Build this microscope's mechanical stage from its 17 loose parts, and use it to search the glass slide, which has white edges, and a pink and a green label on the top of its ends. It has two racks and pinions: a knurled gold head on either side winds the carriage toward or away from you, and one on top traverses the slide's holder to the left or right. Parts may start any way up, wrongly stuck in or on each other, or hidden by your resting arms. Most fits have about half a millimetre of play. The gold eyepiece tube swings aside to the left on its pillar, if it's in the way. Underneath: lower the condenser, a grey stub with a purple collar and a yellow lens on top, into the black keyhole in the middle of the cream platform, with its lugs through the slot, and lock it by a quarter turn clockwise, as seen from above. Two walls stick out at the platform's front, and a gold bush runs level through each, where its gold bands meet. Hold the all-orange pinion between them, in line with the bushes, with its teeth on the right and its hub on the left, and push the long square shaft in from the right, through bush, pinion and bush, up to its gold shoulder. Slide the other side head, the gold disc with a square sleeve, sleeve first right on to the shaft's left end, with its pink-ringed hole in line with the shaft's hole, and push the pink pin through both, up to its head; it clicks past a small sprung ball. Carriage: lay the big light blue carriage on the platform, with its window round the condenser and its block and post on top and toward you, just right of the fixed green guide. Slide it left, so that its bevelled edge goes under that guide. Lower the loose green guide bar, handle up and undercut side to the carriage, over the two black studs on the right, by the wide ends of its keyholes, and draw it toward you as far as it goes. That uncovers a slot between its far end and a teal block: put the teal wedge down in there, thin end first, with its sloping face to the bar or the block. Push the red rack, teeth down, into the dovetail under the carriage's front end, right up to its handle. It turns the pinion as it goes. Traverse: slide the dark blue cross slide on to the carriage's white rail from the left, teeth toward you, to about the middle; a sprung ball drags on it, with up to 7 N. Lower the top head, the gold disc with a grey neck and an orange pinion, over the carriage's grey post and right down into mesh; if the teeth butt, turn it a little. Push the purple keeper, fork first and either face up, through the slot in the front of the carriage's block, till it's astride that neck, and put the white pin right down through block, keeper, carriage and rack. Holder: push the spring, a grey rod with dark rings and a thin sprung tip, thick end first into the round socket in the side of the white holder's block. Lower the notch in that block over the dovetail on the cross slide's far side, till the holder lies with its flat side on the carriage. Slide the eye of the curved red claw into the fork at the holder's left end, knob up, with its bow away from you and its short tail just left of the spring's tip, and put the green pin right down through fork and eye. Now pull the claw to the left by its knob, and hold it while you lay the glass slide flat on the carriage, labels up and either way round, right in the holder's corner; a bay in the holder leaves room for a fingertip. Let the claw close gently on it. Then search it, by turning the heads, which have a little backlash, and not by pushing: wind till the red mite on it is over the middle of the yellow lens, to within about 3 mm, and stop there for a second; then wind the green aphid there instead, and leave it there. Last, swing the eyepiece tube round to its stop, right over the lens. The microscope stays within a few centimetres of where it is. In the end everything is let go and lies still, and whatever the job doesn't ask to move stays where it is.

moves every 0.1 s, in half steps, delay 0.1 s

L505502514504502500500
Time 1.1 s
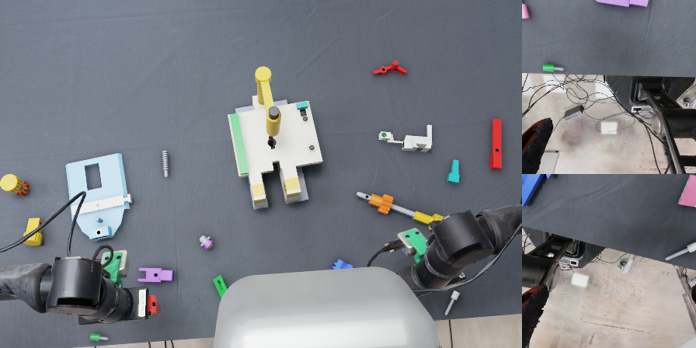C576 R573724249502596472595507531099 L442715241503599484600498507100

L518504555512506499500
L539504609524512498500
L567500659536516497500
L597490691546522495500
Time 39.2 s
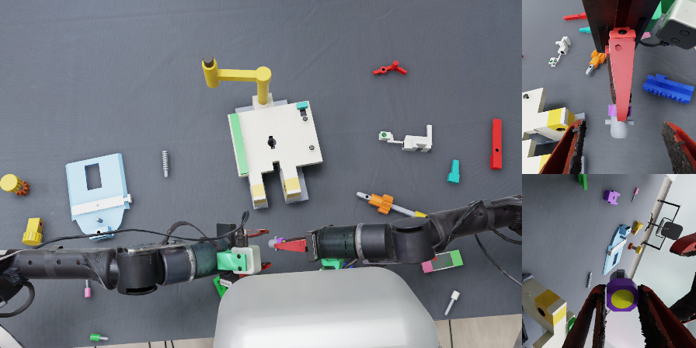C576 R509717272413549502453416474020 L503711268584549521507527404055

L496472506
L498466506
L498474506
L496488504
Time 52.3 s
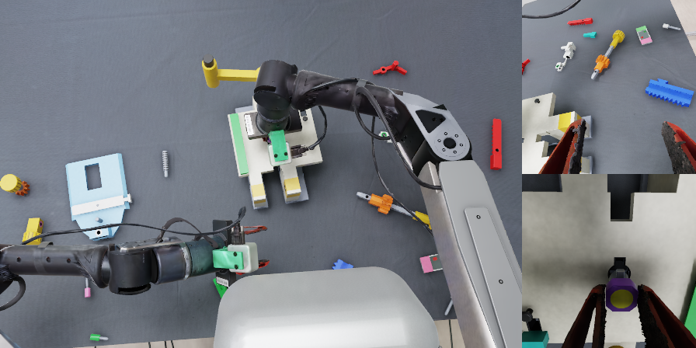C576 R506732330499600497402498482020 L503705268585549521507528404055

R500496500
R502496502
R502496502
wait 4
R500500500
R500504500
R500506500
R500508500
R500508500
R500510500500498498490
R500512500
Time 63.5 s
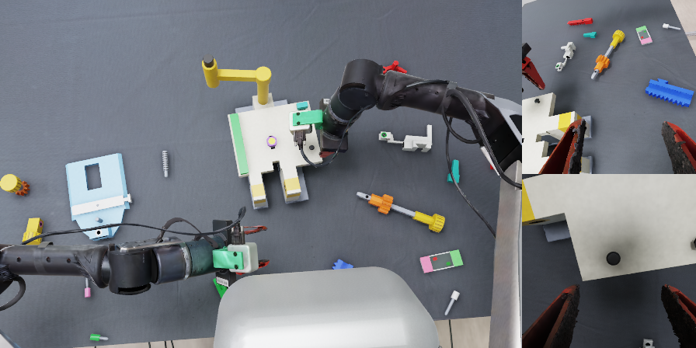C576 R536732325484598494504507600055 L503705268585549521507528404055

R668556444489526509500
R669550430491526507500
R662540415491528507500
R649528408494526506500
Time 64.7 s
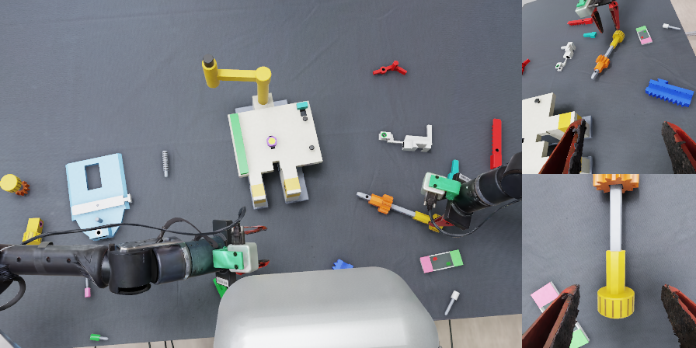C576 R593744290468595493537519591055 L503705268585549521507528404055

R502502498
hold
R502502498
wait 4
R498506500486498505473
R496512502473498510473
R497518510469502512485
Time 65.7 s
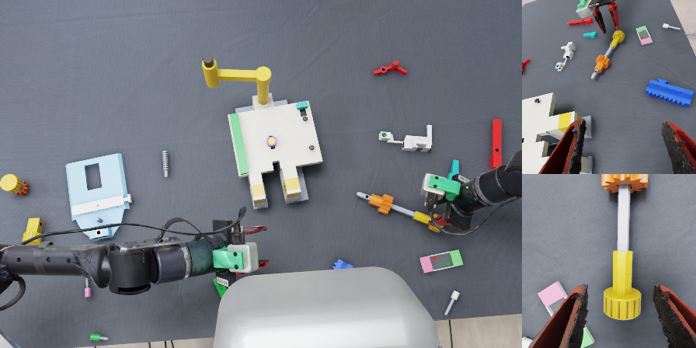C576 R593745289465593487535526590037 L503705268585549521507528404055

R494518506469500512500
R496518504467500512500
R494516506467500512500
R494516506467500512500
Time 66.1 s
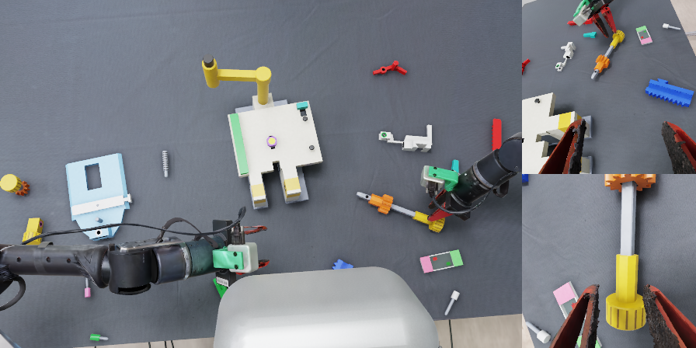C576 R593747290457584467532548582029 L503705268585549521507528404055

R494518506467498514500
R494518506469498512500
R492516503471500510500
R492512503479500509500
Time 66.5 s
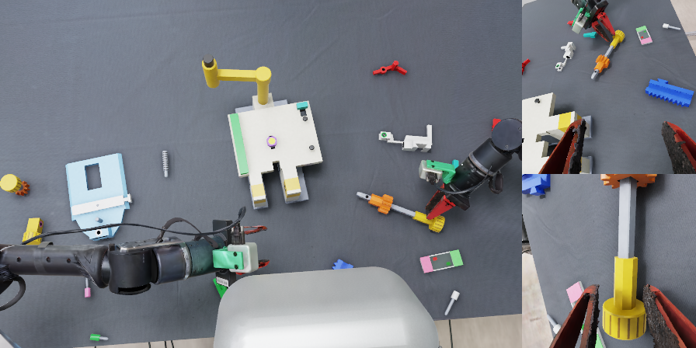C576 R592750291451571449526568569029 L503705268585549521507528404055

R492512499492498503500
R494510498
R496508496
R496508496
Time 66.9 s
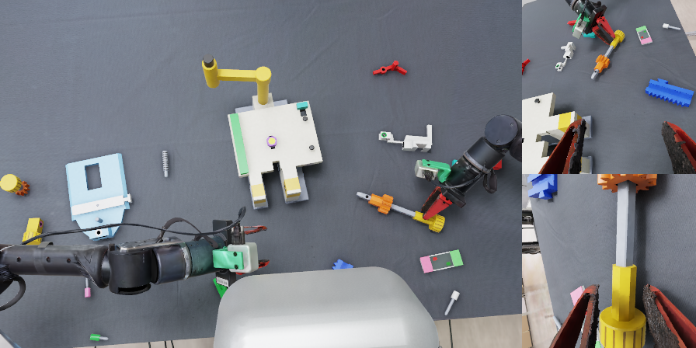C576 R591752290449566445524573564029 L503705268585549521507528404055

R496508496
R496508498
R496506498
R496506498
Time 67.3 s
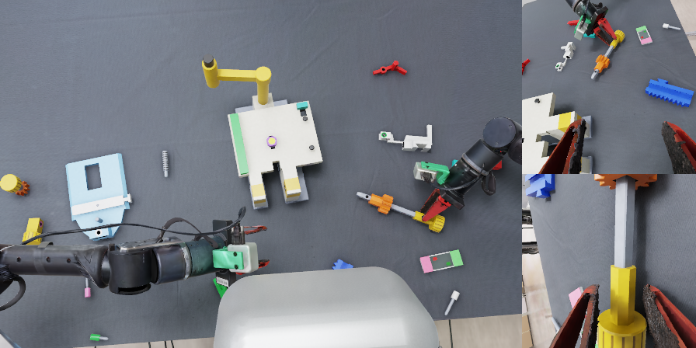C576 R591753290449566445524573564029 L503705268585549521507528404055

R496506498
R496506498
R494506498
R494506498
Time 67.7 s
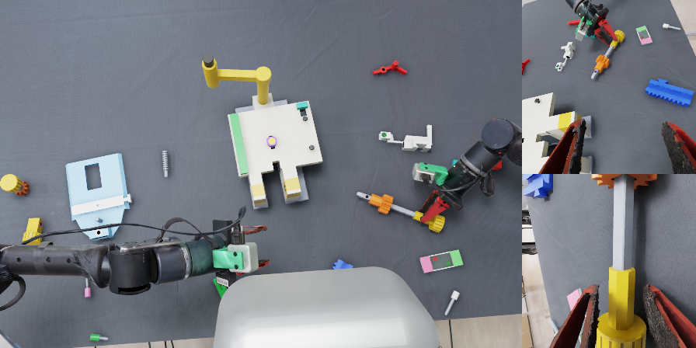C576 R590754289449566445524573564029 L503705268585549521507528404055

R496506498
R496506498
R496506498
R496508496
R494508496
R494508496
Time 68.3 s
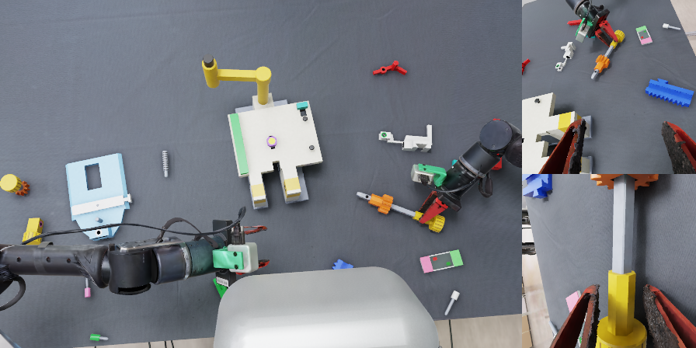C576 R590755289449566445524573564028 L503705268585549521507528404055

R496508496
R498508496
R498508496
R498508496
R498508496
R498508498
R498508498
R498508496
R498508496
R498506498
R498506498
R498506498
R498506498
R498506498500500500472
R498506498500500500472
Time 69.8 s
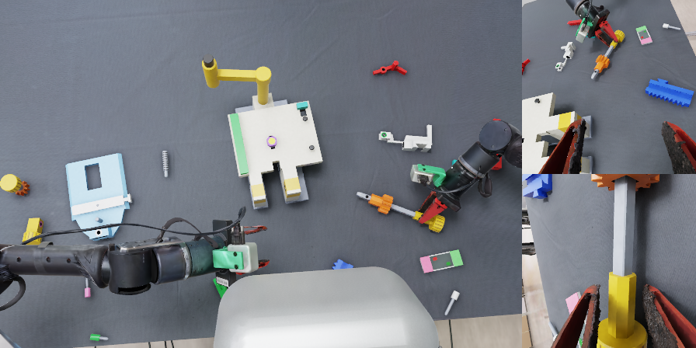C576 R589755289449566445524573564022 L503705268585549521507528404055

R502502500500500498483
R502502500500500498483
R502502500502500498483
R502490502
R504478502
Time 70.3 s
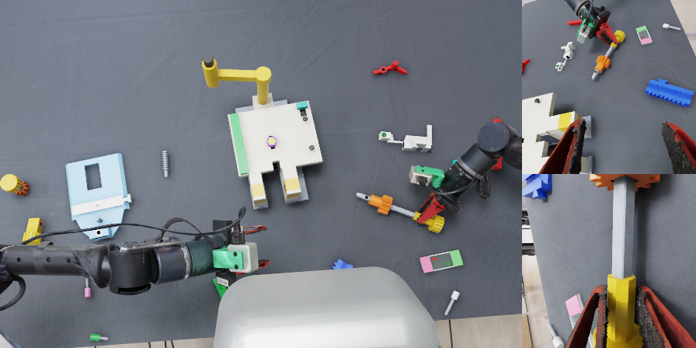C576 R589755288449566445524573564018 L503705268585549521507528404055

R506468504
R507458509
R507450513
R505448512500502504490
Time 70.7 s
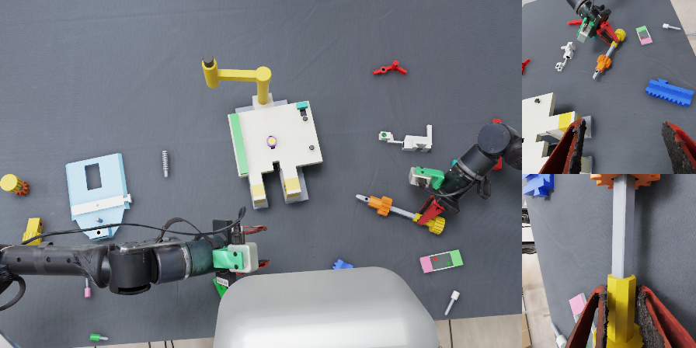C576 R589754288450567445525572565018 L503705268585549521507528404055

R503460508
R506472506
R504476506
R504476504
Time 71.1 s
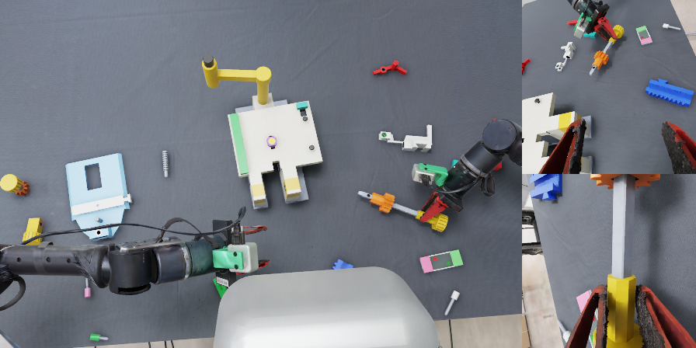C576 R589751288450567445524572565018 L503705268585549521507528404055

R504476506
R502476506
R502484506
R502492502
R500496500
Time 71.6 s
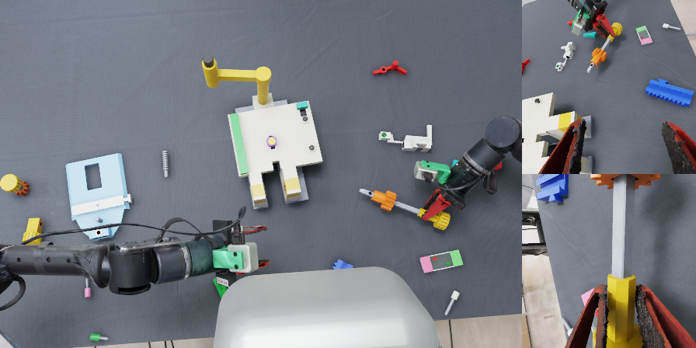C576 R589748289449566445524572565018 L503705268585549521507528404055

hold
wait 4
R473484520508494497490
R410448560531484490490
R355412590553476490490
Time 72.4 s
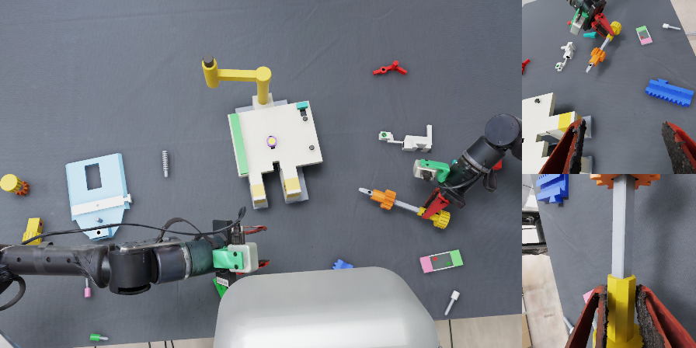C576 R587746291452570447526569568018 L503705268585549521507528404055

R356410576550478499490
R425450535526486502490
R485490509506496500490
R504506502
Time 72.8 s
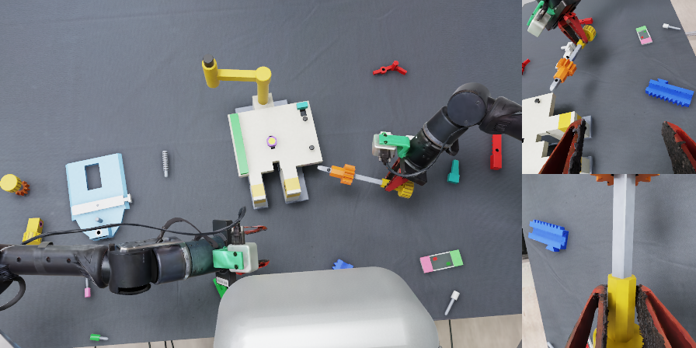C576 R566732302459582461518550585018 L503705268585549521507528404055

R502506504
R500504504
R500504502
hold
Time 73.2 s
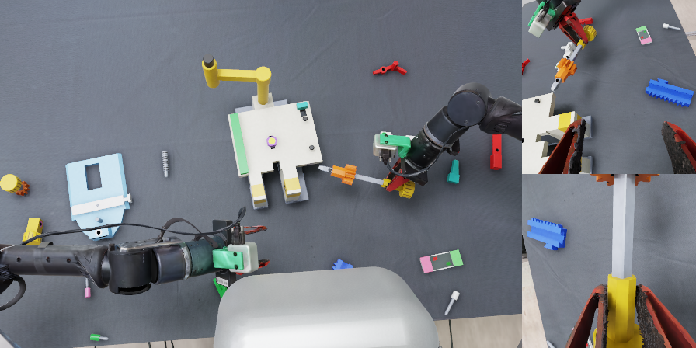C576 R567733302459582460519550585018 L503705268585549521507528404055

hold
R482504503506500498490
R433504505522496500490
R372496501536490506490
R328474488543484517490
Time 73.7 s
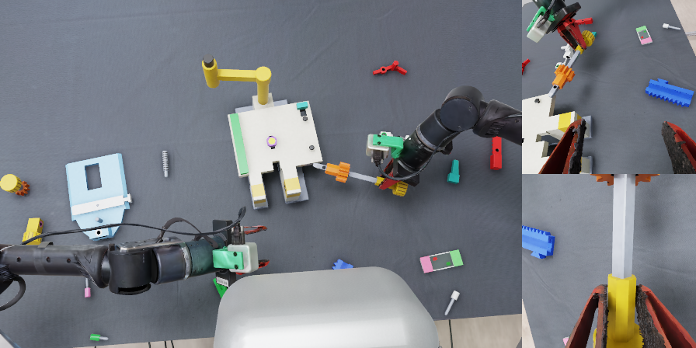C576 R560735304460586469520541589018 L503705268585549521507528404055

R331460476539484523490
R380462472525486520490
R445480484511492511490
R486492497504498504490
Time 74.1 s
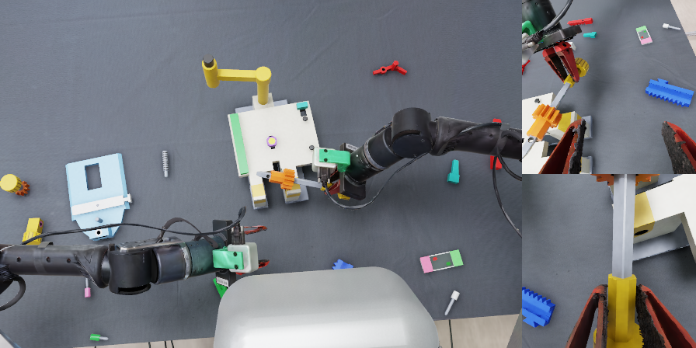C576 R533729299452586484508523597018 L503705268585549521507528404055

R498496502
R496496502
R496496502
R496496502
R498496500
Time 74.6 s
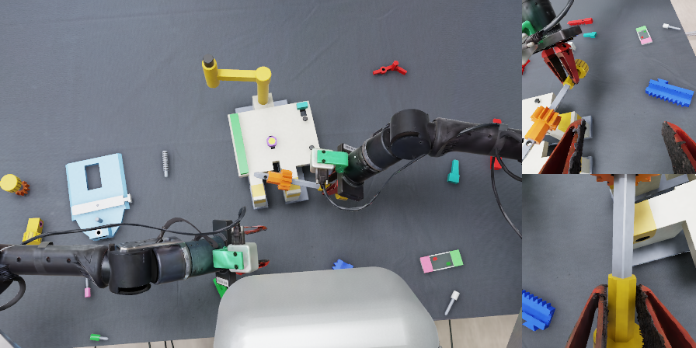C576 R533729300451586484508523597018 L503705268585549521507528404055

hold
hold
L502502502502500502500
L504510506508500505500
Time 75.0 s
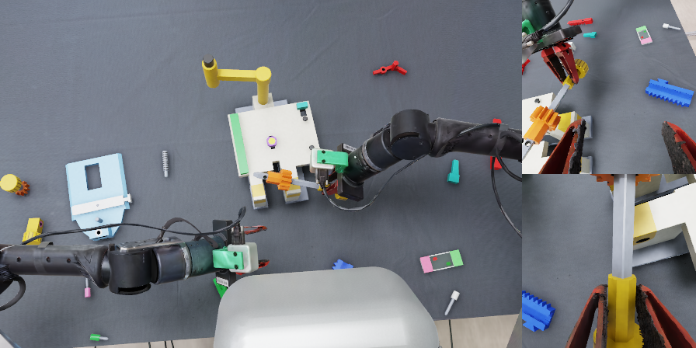C576 R533729300451586484508522597018 L502705268584550521508528404055

L505522512517502509500
L509532519525504512500
L512542523529504514500
L514550531535502516500
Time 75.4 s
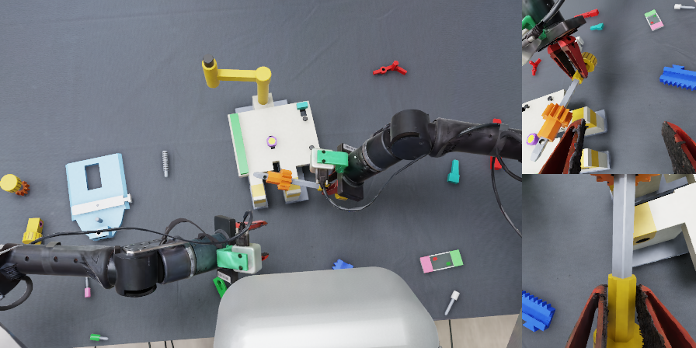C576 R533729300451586484508522597018 L503709272581552528504543410055

L518552533539502519500
L520550533541500521500
L522544536543498521500
L524538536545496521500
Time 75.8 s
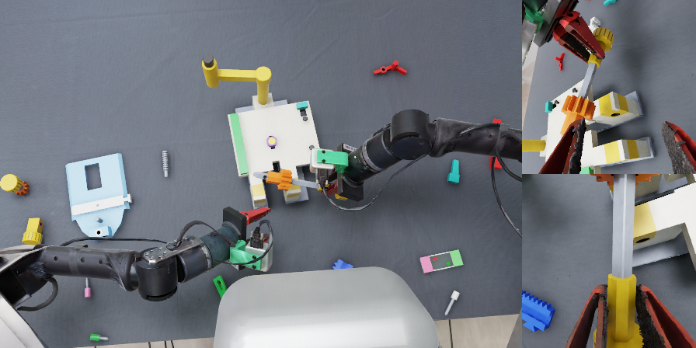C576 R533729300451586484508522597018 L504719283571552548495572430055

L524532536545492521500
L522526530541490519500
L520520523539488519500
L515512519537484519500
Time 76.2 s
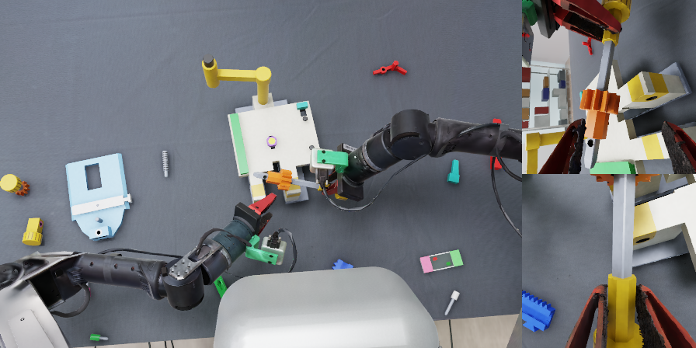C576 R533729300451586484508522597018 L506723292558542569486589458055

L511506513531482516500
L508504507527482514500
L506500504525482512500
L502500498519482509500
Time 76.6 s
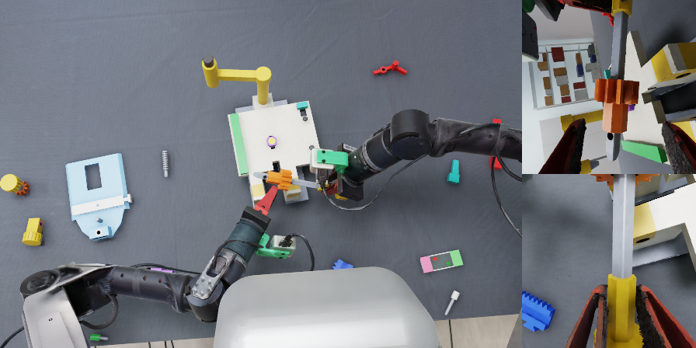C576 R533729300451586484508522597018 L505723296545532584480595475055

L500500494514484507500
L500502494510488505500
L502502496504494502500
L504504496
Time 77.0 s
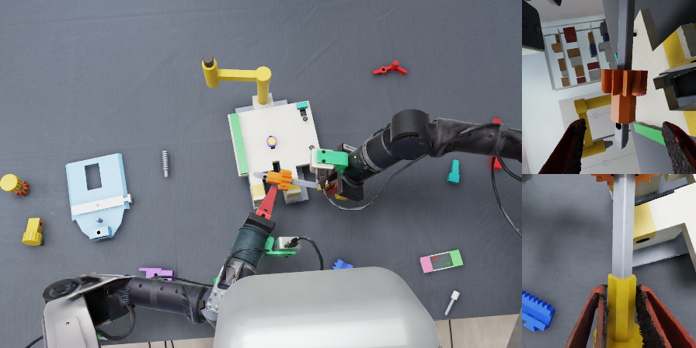C576 R533729300451586484508522597018 L505722296535525590477596483055

hold
hold
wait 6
L507506521
L518514557504500498500
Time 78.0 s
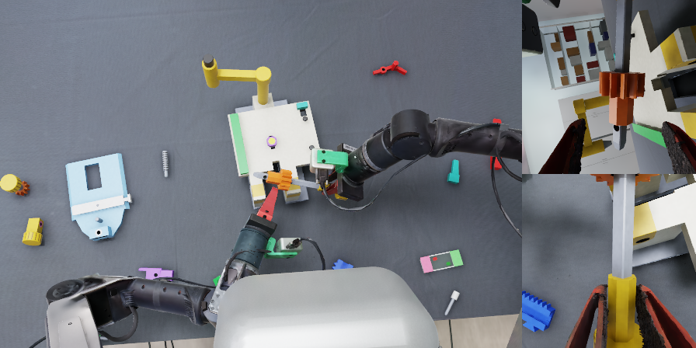C576 R533729300451586484508522597018 L505723296534525591477596482055

L523510572
L515498547
L509490517
L506494502
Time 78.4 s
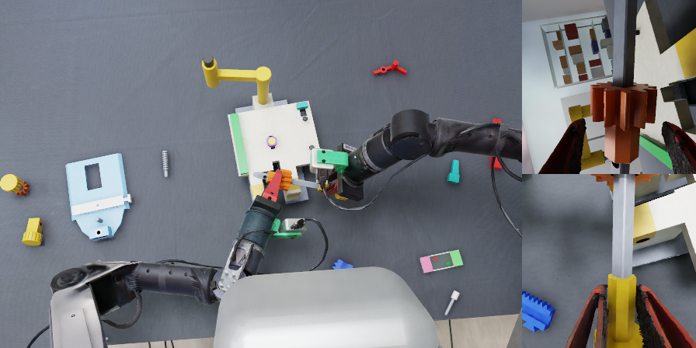C576 R533729300451586484508522597018 L508725305533523591477596484055

L502498502
hold
hold
hold
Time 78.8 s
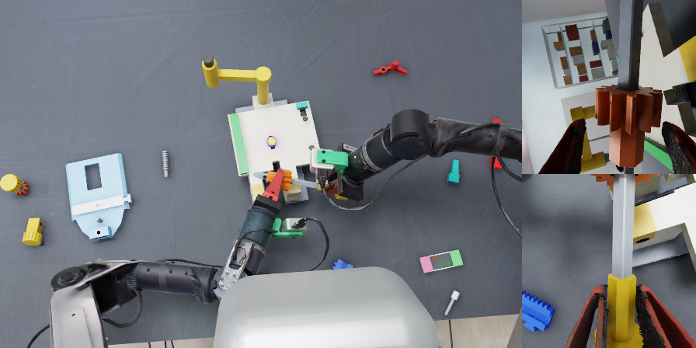C576 R533729300451586484508522597018 L508725305534523591477596485055

hold
hold
L500500500500500500460
L500500500500500500460
L500500500500500500460
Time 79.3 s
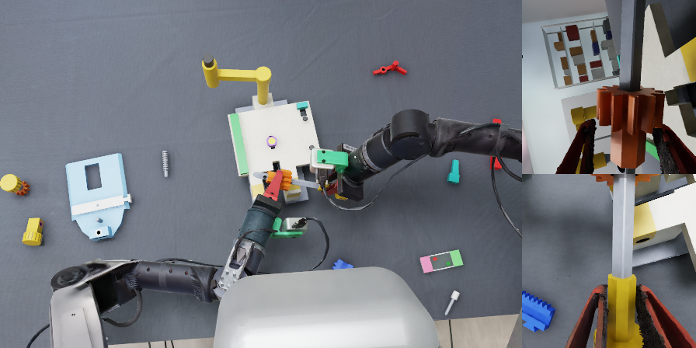C576 R532729300451586484508522597018 L508725306534523591477596484032

L500498500500500500478
L500498500500500500479
L500498500500500500479
L500498500500500500479
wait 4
R512504499
R522506496
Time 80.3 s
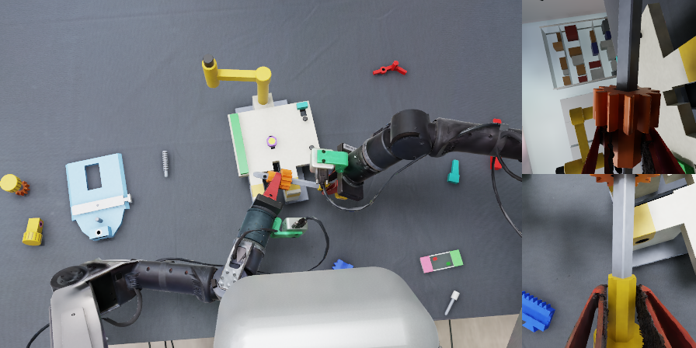C576 R533729300451586485508522597018 L508725306534523591477596484022

R530510494
R524508496
R524508496
R526508496
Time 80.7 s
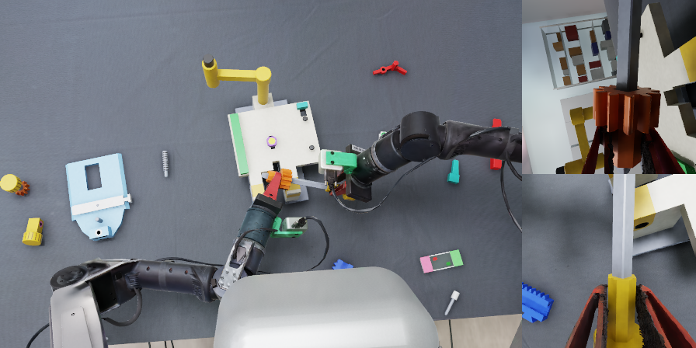C576 R537729299451586485508521597018 L508725306534523591477596484022

R532508494
R520506495
R520506495
R524506496
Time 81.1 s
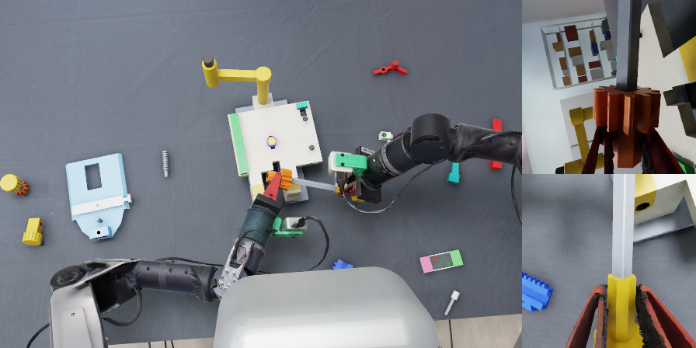C576 R542730299451586485508521597018 L508725306534523591477596484022

R532508494
R522506496
R520506495
R522506496
